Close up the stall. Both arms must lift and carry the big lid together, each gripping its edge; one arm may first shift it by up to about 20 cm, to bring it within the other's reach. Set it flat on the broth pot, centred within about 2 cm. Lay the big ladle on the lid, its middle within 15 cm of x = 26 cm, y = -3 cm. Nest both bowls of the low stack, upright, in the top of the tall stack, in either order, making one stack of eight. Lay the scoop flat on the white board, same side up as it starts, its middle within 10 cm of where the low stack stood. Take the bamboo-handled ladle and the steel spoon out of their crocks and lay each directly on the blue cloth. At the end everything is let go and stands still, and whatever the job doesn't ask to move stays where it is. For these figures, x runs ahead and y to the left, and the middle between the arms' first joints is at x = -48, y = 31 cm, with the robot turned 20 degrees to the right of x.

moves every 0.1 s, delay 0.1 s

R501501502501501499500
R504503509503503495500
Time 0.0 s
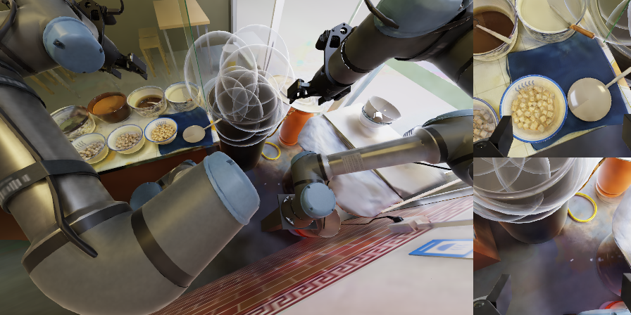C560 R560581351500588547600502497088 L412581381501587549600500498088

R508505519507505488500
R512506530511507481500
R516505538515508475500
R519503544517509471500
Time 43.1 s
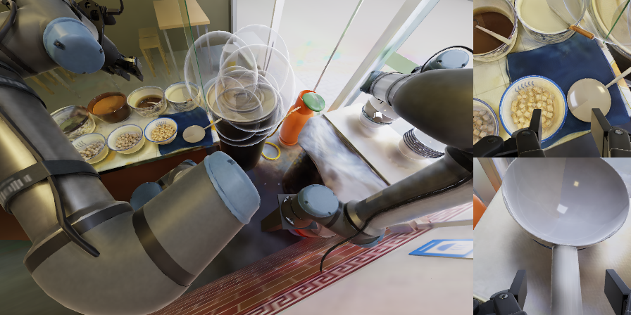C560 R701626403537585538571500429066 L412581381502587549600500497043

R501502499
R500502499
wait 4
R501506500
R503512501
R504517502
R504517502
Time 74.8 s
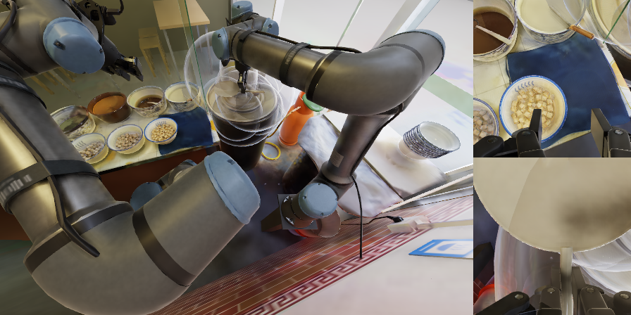C560 R515624424508600498526500597012 L412581381502587549600500497043

hold
hold
hold
hold
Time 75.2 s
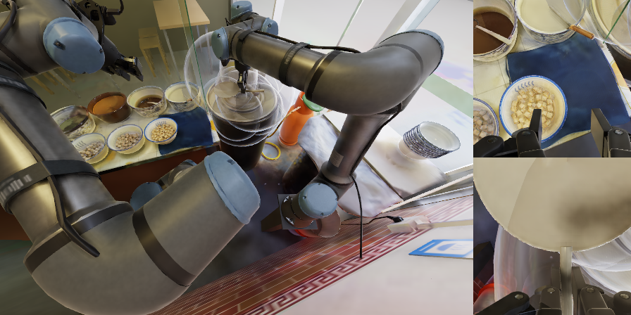C560 R515624424508600498526500597012 L412581381502587549600500497043

hold
R504501503500502500490
R515504512500506500490
R534508526500512500490
R555512539500518500490
R575516548500523500490
R595521554500528500490
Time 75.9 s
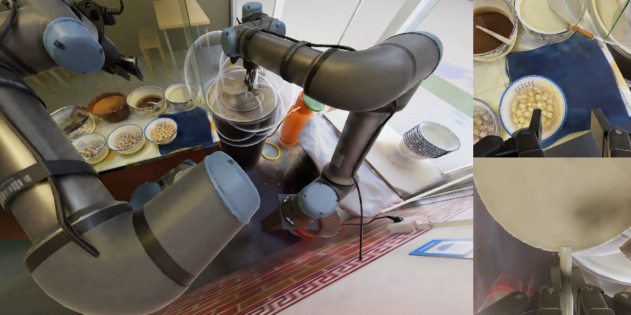C560 R528627433508600496541500591012 L412581381502587549600500497043

R615525555500532500490
R633528550500535500490
R650531541500538500490
R600521523500525500490
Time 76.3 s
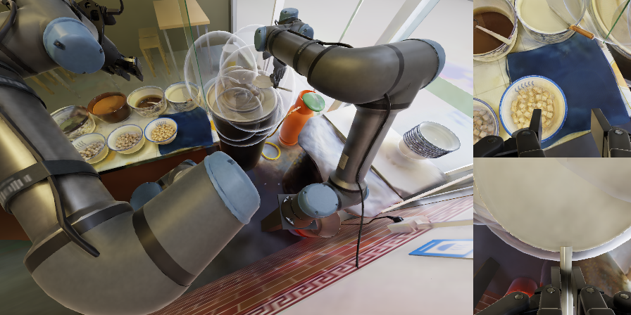C560 R571636452506600494573500568012 L412581381502587549600500497043

R608523515500526500490
R627527506500529500490
R614524504501526500490
R613525493500526500490
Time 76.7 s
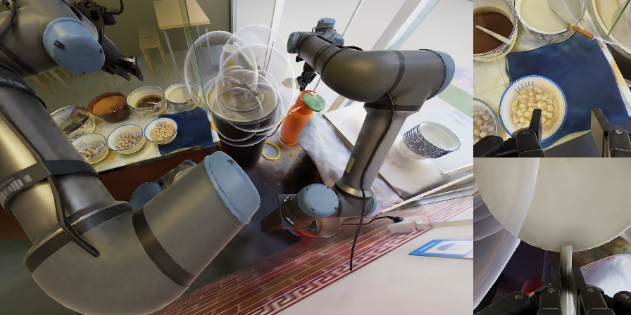C560 R615645457503600492593500537012 L412581381502587549600500497043

R627529481500530500490
R615525482500527500490
R608525471500525500490
R614527461500526501490
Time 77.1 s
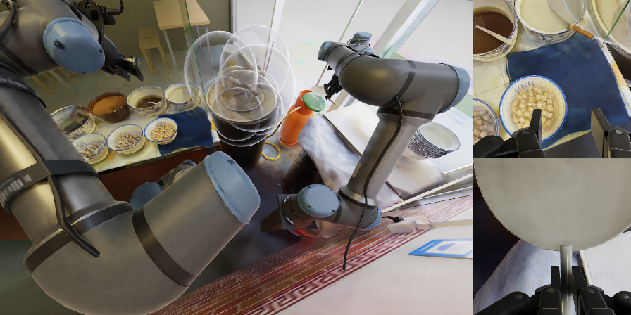C560 R654654451501600491600500506012 L412581381502587549600500497043

R602525463500523501490
R589523459500521500490
R588524452500522500490
R612530434500528500490
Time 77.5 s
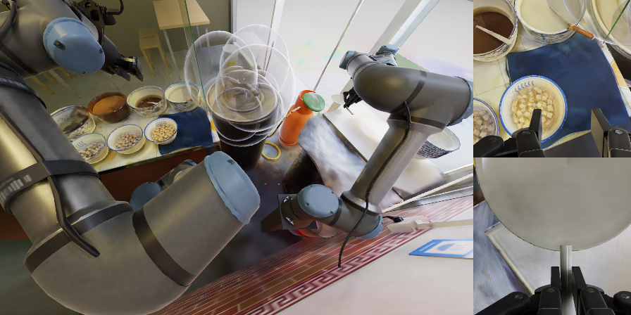C560 R684662441498600491599500483012 L412581381502587549600500497043

R588525441500522500490
R563519453500516500490
R538512470500510500490
R517505487500505500490
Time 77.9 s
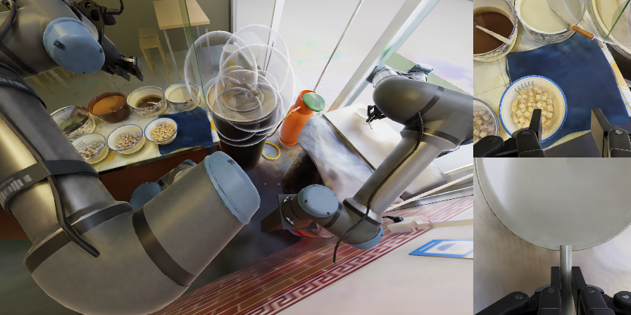C560 R720672417496600492588500453012 L412581381502587549600500497043

R505501497
hold
hold
hold
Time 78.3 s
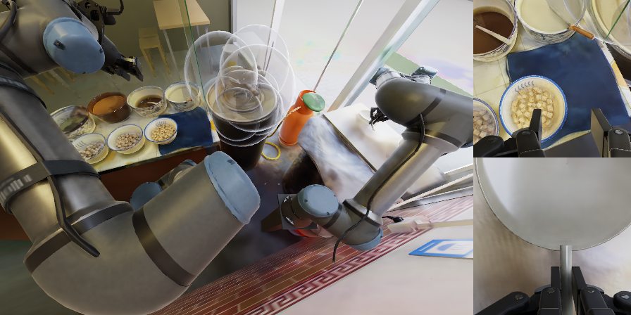C560 R722672415496600492587500451012 L412581381502587549600500497043

R500507499
R500512499
R500514498
R500514498
R500516498
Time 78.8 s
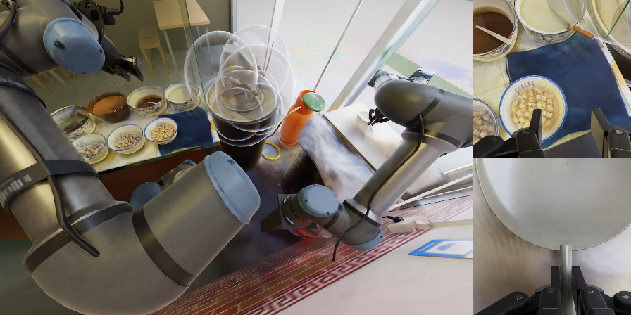C560 R723676415496600492587500451012 L412581381502587549600500497043

R500515499
R500509499500500500519
R500503499500500500519
R500501499500500500519
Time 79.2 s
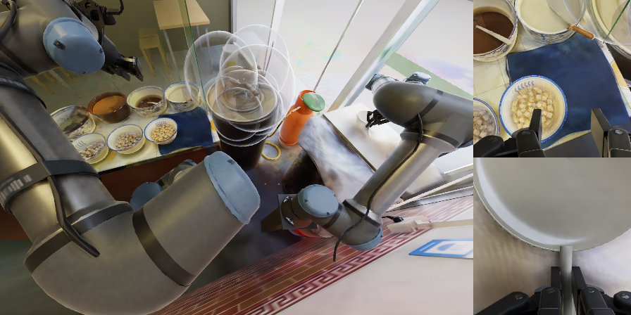C560 R723680415496600492587500451016 L412581381502587549600500497043

R500500499500500500510
hold
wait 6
R500482500
R499464499
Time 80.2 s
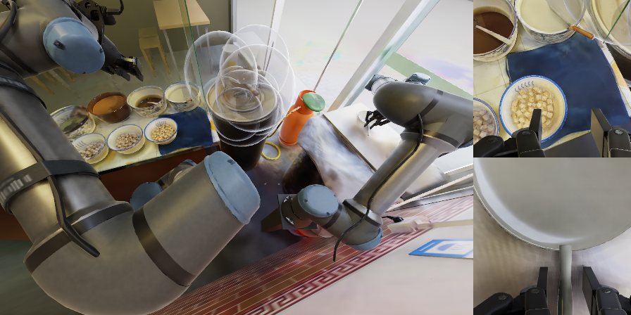C560 R722680415496600492587500451031 L412581381502587549600500497043

R495448495500500500514
R490447491500500500514
R483447486500500500534
R479448482500500500522
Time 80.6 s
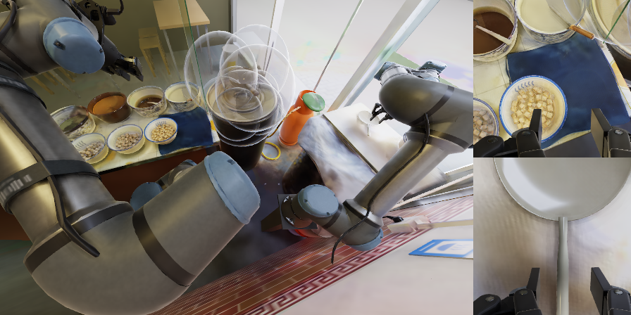C560 R720663412496600492587500451045 L412581381502587549600500497043

R476448480500500500540
R476449480500500500529
R484468488500500500520
R493486496500500500508
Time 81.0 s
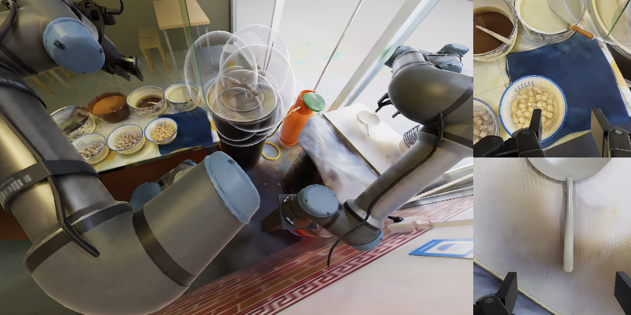C560 R713646406496600492587500451079 L412581381502587549600500497043

R499501501
hold
R499502501
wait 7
L498504504498499501500
L494515517495498501500
L491532536492495503500
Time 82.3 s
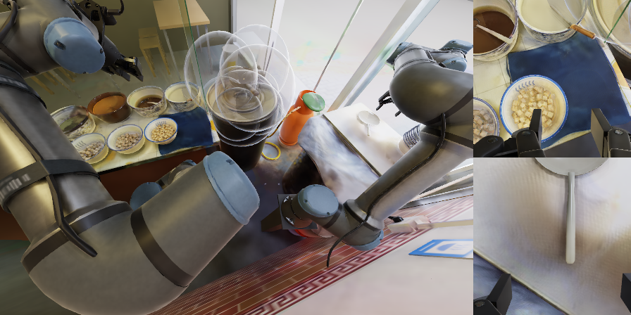C560 R712643405496600492587500451087 L412582382501588548600500498043

L493547555491493504500
L503560567491491507500
L516566572493491508500
L528565567496491510500
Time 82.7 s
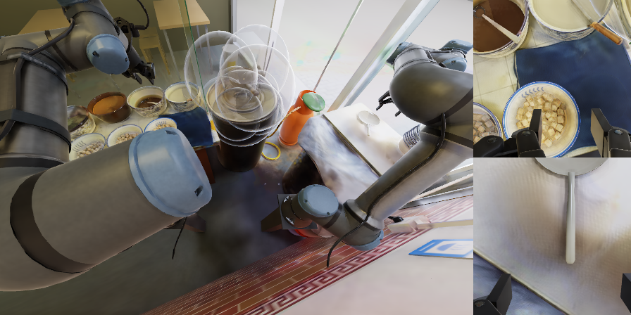C560 R712643405496600492587500451087 L411599402491592538600507507043

L532555553498493509500
L525537533500495506500
L513518514500498502500
L503505503
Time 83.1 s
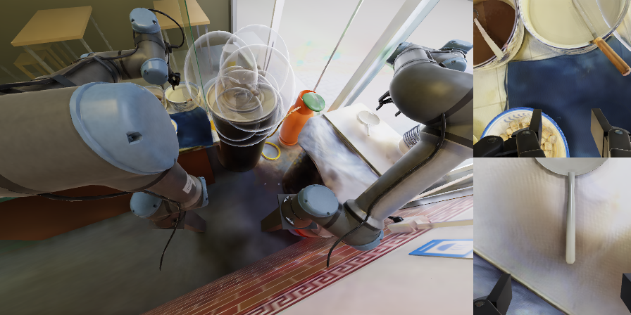C560 R712643405496600492587500451087 L420617419479591535598517515043

hold
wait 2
L501503504499498499500
L503509515496493494500
L507518531492487489500
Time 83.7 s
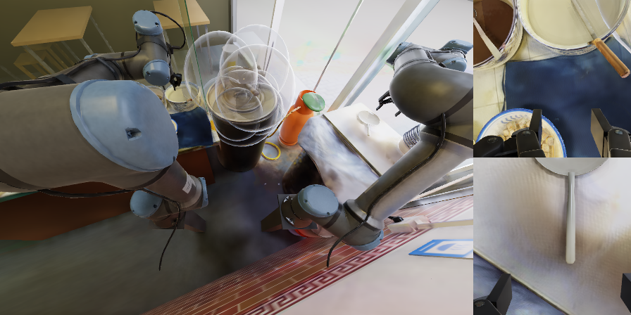C560 R712643405496600492587500451087 L421618420480592534597516516043

L510528543489481485500
L512537549486476484500
L514542548485474485500
L514542542485475487500
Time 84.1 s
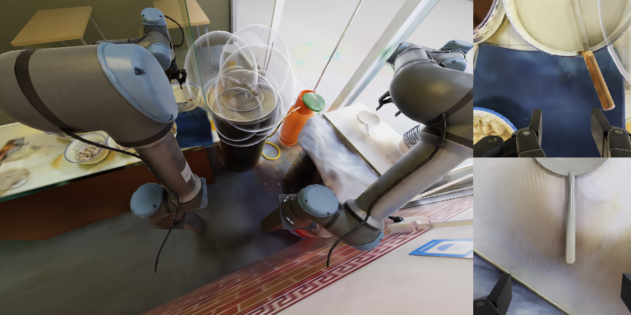C560 R712643405496600492587500451087 L424629435490598516592503539043

L513537532487480490500
L508525521491486494500
L504512510496494498500
L501503503
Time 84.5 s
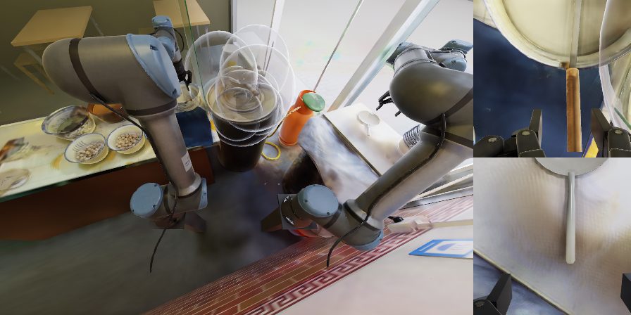C560 R712643405496600492587500451087 L428641446500600500581500559043

hold
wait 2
L502506500500501500496
L503512501
L504517501
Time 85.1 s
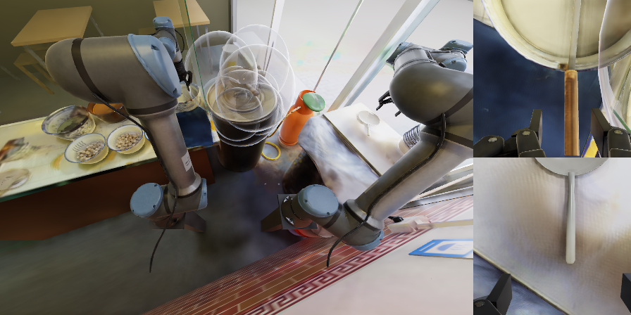C560 R712643405496600492587500451087 L428642446499600500581500559041

L503517501500501500500
L503517501500502499500
L503515501
L503515501
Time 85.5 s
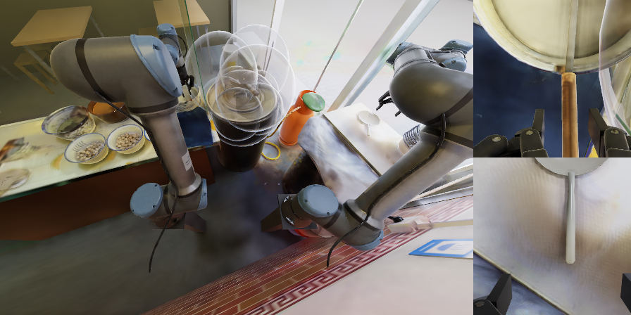C560 R712643405496600492587500451087 L430648447500600500582500558039

L502516500
L502517500
L501513500
L500513500
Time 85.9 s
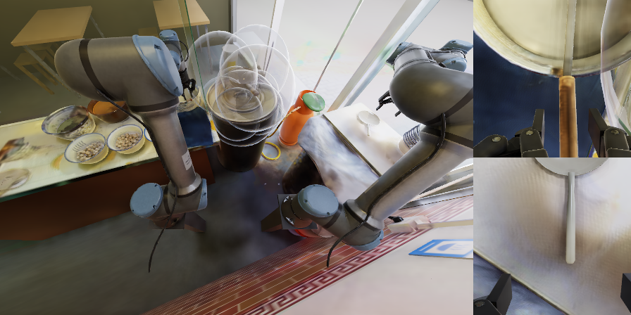C560 R712643405496600492587500451087 L430653447500600500582500557039

L500515500
L500516500
L500510500499501500462
L500504500499501500462
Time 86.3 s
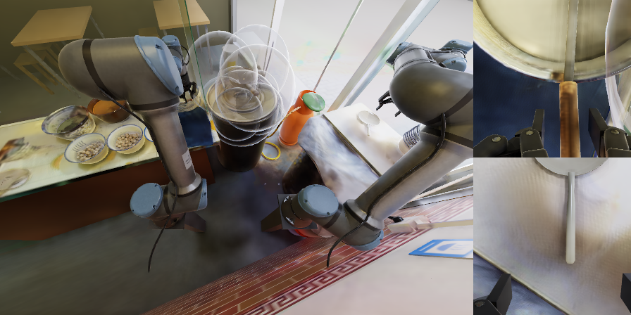C560 R712643405496600492587500451087 L430658447500600500582500557038

L500501500500501500464
L500500500500500500481
L500500500500500500485
L500499499500500500485
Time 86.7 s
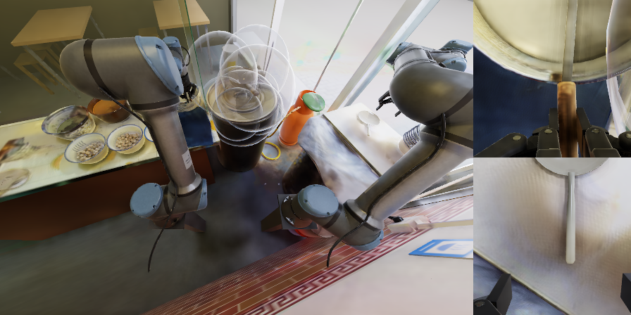C560 R712643405496600492587500451087 L430659447500600500583500556016

L500500500500500500485
hold
hold
hold
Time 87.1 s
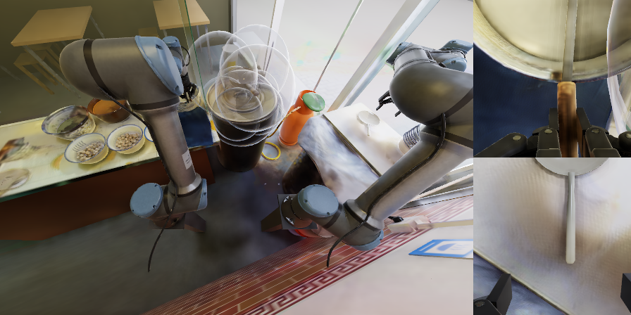C560 R712643405496600492587500451087 L430658447500600499583500556016

hold
L502490498
L504479495
L506471492506500504490
L506471492511500507490
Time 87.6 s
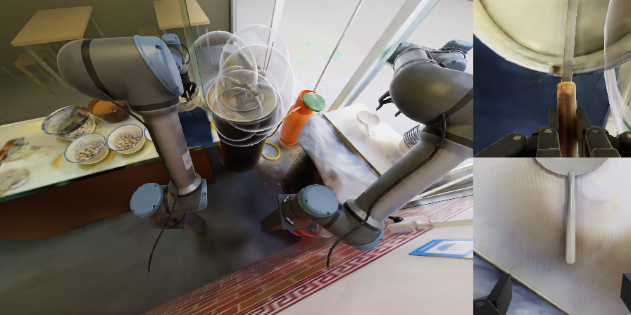C560 R712643405496600492587500451087 L431654446500600500583500556016

L506473489515500511490
L505474488516500511490
L501471476514497511490
L497468466512494509490
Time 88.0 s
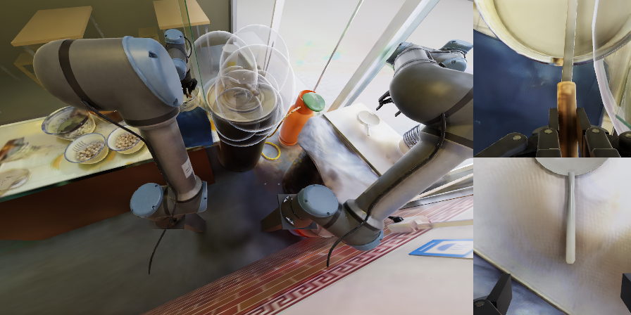C560 R712643405496600492587500451087 L433646443489598515583500556016

L492465455510491508490
L490466452510490508490
L488466450509490508490
L488467450509490507490
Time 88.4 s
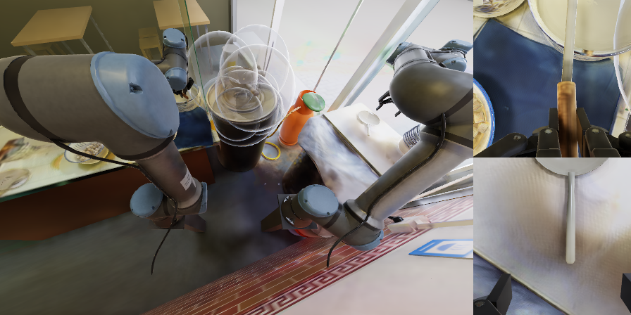C560 R712643405496600492587500451087 L430633426475593528576501565016

L492479468505494504490
L497491486502497502490
hold
hold
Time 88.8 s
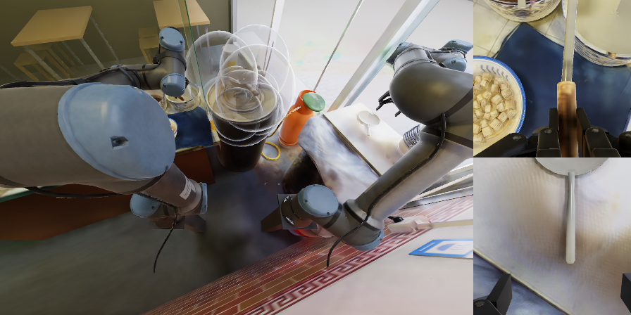C560 R712643405496600492587500451087 L428626416468589532571500570016

hold
hold
L502510498
L507536490
L514568477
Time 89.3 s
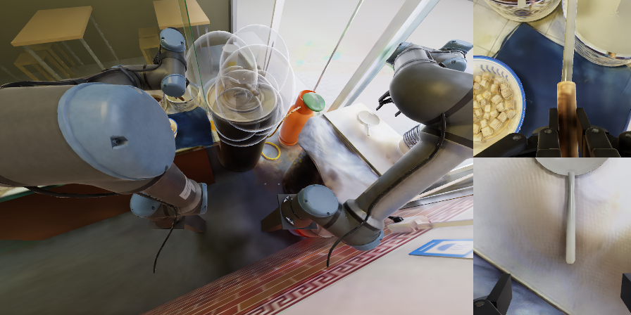C560 R712643405496600492587500451087 L428628416468589532571500570016

L519589461
L520590450
L517575448
L511549461
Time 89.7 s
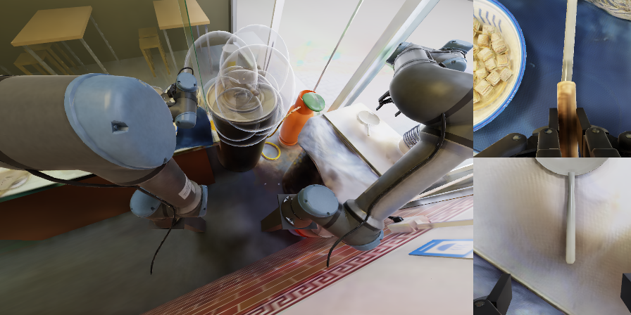C560 R712643405496600492587500451087 L433654405468589532571500570016

L505522481
L501506495
hold
hold
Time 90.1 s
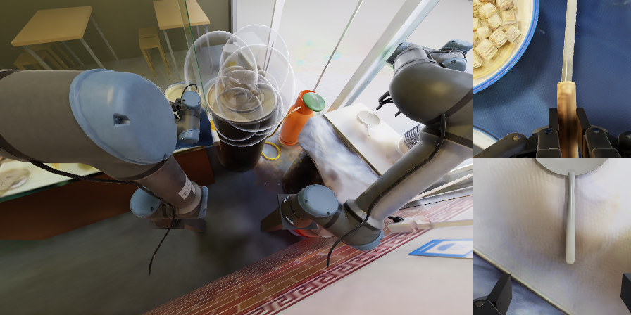C560 R712643405496600492587500451087 L436666395468589532571500570016

hold
L500506499
L500512499
L500517499
L500516500
L500516500
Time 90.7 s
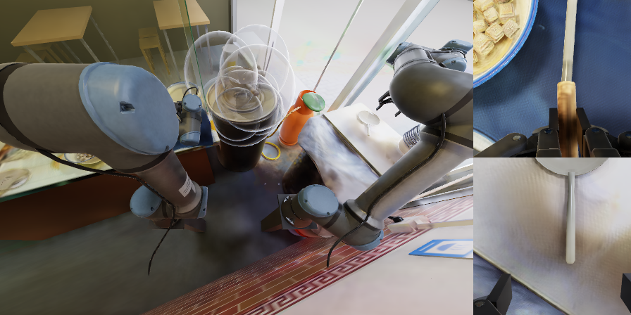C560 R712643405496600492587500451087 L436670395468589532571500570016

L500516499
L500517499
L500515499
L501516500
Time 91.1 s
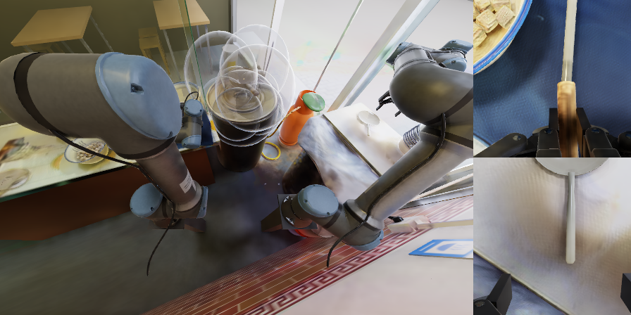C560 R712643405496600492587500451087 L436675395468589532571500570016

L501516499
L500517499
L500515499
L500510499500500500514
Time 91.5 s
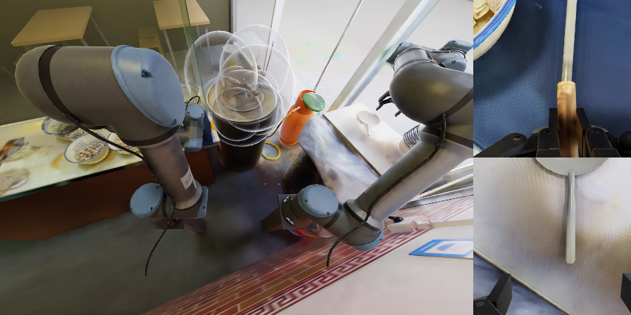C560 R712643405496600492587500451087 L436681395468589532571500570016

L500504499500500500513
L500500499500500500513
hold
hold
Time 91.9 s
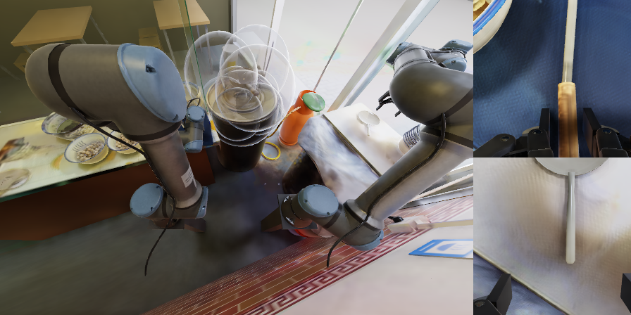C560 R712643405496600492587500451087 L436683395468589532571500570030

hold
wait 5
L499482502
L499464503
L495451516496498496500
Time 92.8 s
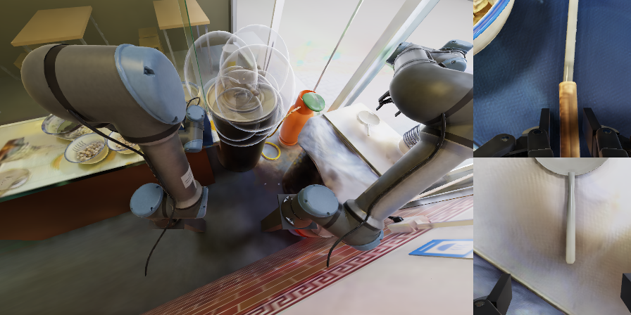C560 R712643405496600492587500451087 L436680395468589531571501570029

L493454526492497492500
L488456539488496488500
L488459542487496487500
L486460545485495486500
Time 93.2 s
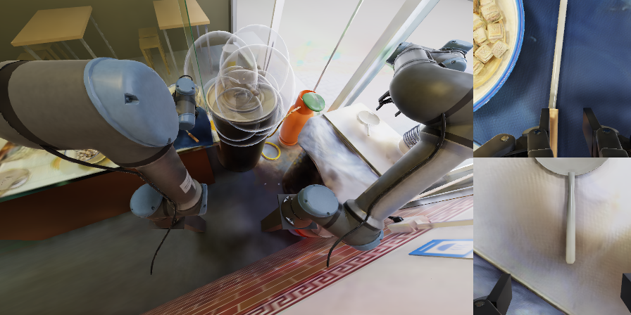C560 R712643405496600492587500451087 L434663404476595520569501573029

L487461544485495486500
L491475529491497491500
L496490513496498496500
hold
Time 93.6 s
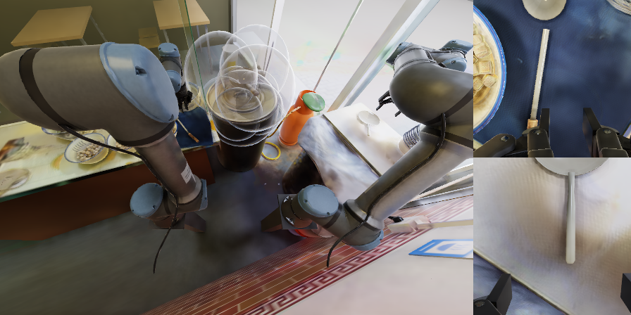C560 R712643405496600492587500451087 L430651417490599505565503576029

hold
hold
hold
L492499507
L474496523499500499500
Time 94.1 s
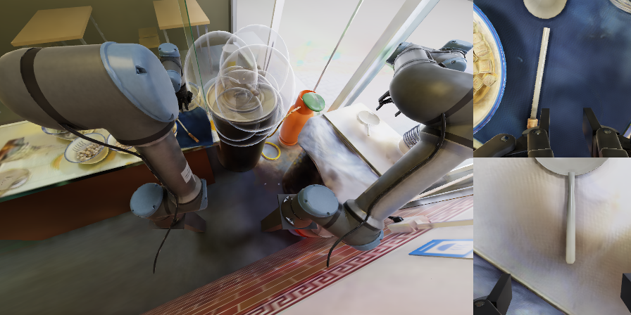C560 R712643405496600492587500451087 L430651418490599504565503576029

L446494543498499498500
L419493557498499496500
L398495560498498495500
L389498554498498494500
